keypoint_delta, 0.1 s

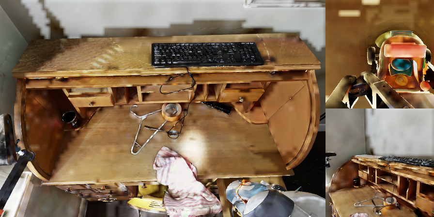R 427 1032 103, 0 100 0, -100 0 -3, 70. Camera 1082, 0 82 57, 100 0 0

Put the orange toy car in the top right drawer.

R500500500515500500485500499
